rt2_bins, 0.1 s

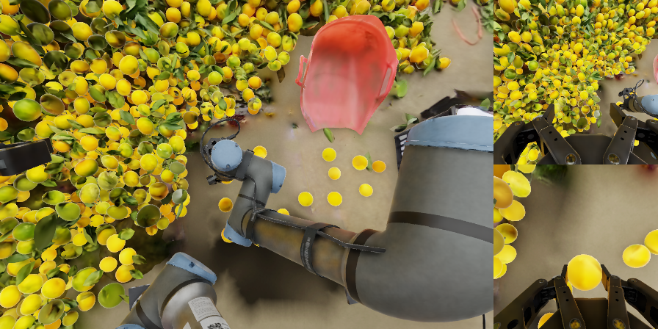R 381 74 94, 0 0 -100, 34 -94 0, 53. L 380 378 606, 49 -2 -87, -2 -100 0, 88. Camera 239 94 958, 20 -11 -97, -16 -98 8

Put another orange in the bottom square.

0 123 112 138 128 128 125 215 128 128 128 128 128 128 0
